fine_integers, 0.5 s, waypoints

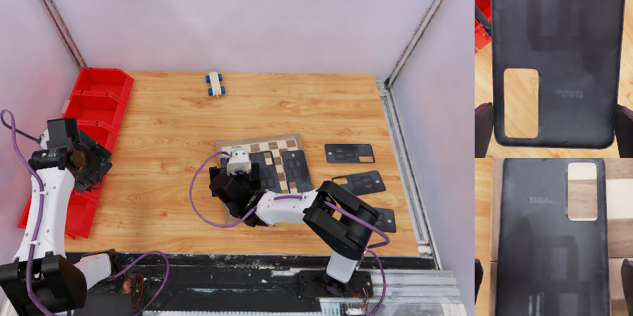R 297 -19 54, 86 11 -49, 13 -99 0, 91. L 261 359 167, 46 24 -86, 78 -58 26, 76. Camera -157 -26 992, 49 0 -87, 2 -100 1
29672,-1870,5361,-26549,-1686,-15484,9137,26068,35879,16670,26472,14428,8423,7568

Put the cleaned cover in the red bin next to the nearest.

29669,-1874,5355,-26554,-1679,-15497,9160,27368,39474,15758,23816,20724,7425,6234
